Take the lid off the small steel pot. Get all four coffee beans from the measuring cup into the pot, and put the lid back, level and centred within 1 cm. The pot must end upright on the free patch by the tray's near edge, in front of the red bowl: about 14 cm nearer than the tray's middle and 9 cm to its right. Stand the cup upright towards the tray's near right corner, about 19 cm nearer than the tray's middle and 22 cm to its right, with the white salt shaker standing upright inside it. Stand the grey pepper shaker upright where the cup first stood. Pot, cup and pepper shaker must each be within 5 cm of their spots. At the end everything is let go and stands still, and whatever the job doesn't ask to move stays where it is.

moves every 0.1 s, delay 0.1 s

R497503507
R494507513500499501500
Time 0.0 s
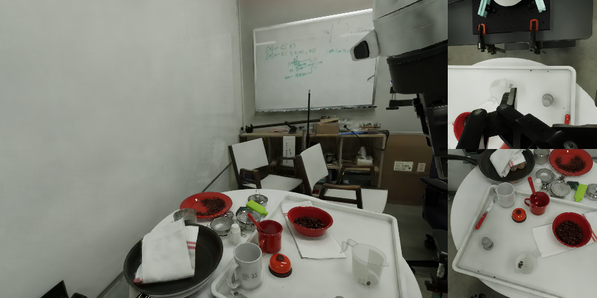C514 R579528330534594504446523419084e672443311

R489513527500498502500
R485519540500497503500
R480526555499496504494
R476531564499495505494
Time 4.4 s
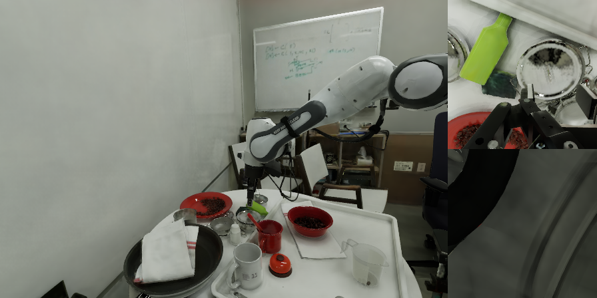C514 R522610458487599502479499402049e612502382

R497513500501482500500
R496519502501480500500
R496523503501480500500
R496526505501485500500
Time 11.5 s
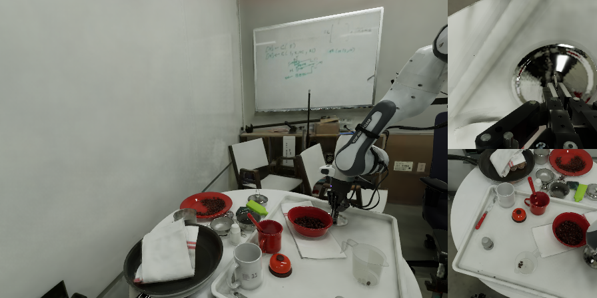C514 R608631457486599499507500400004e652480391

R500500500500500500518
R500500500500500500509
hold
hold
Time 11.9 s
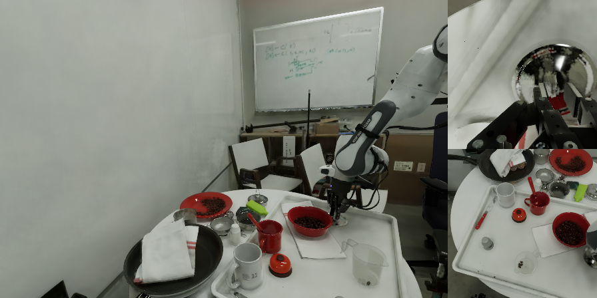C514 R608631457486599499507500400023e652480391

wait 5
R500492500500500500521
R500484500500500500521
R498467499500503500518
R497452498500505500509
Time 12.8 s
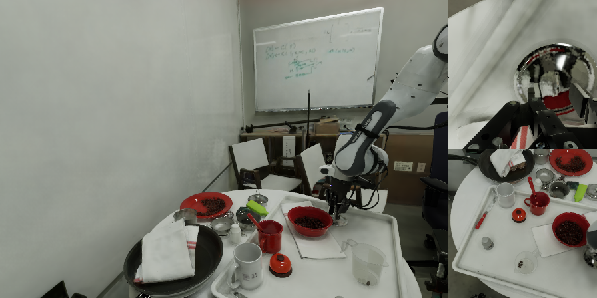C514 R608630458486599500507501400039e652480391

R480440495499514500500
R466433490497523500500
R444447487497531500500
R429463485496536500500
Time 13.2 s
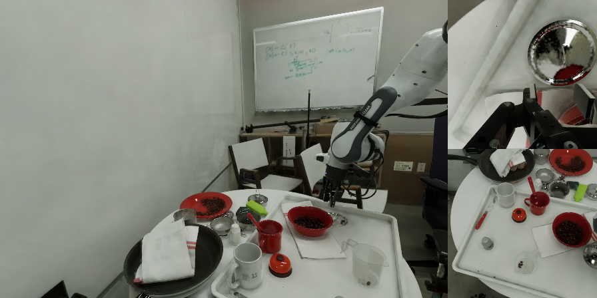C514 R601616461486599504494503400044e650474386

R423480487496538500495
R422492492496539500495
R425497498497540500495
R426501502497541500500
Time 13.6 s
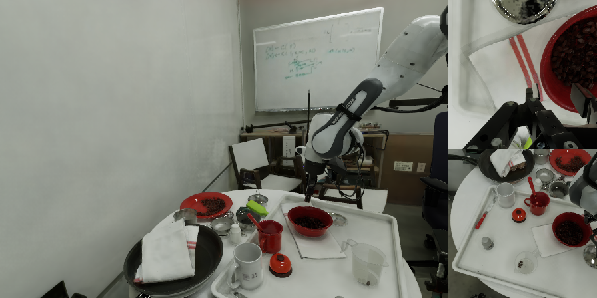C514 R577608458487599508459502409039e637471379

R424503505497541500500
R422504506497541500500
R422505507497538500500
R424505507497535500500
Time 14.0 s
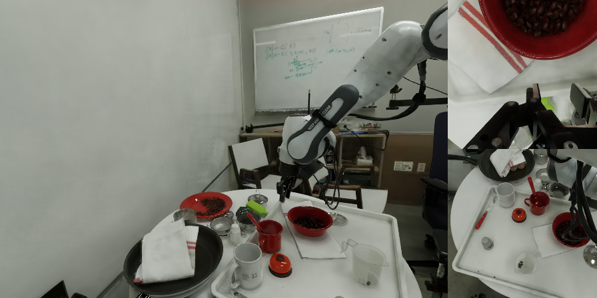C514 R554607457491599512428502431038e622478375

R435509508497528500500
R446513508497523500500
R465517508497516500500
R479519507497510500500
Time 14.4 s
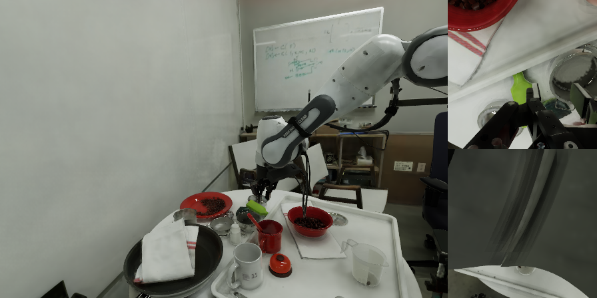C514 R534608458494599515413502451038e610488373

R491515506497507500500
R497510504497505500500
R500504501496505500500
R501501498496504500500
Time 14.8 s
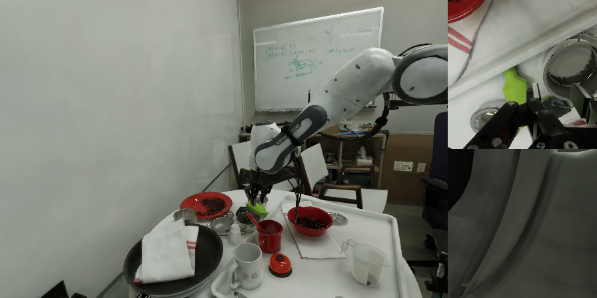C514 R530612460494599516411502454038e607495374

R501501497496504500500
R502501496496504500500
R502502497497503500500
R501502498498502500500
